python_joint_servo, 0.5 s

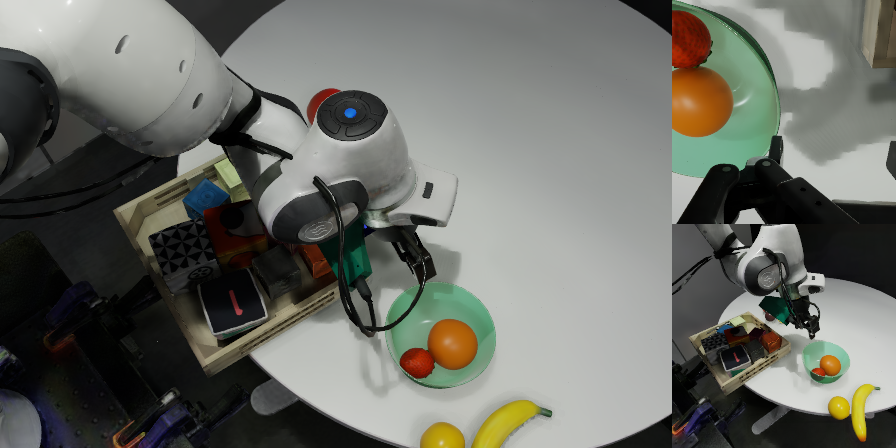R joints 0 28 -14 -127 2 168 1, 586 -167 100, 21 -15 -97, 25 96 -9, 77. Camera 219 -434 986, 32 37 -87, 75 -66 0
arm.servo_j([-0.005, 0.487, -0.242, -2.213, 0.041, 2.929, 0.011])
arm.gripper.move(0.077)

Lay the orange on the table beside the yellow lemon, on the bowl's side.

arm.servo_j([-0.047, 0.452, -0.311, -2.274, 0.128, 2.992, 0.150])
arm.gripper.move(0.076)
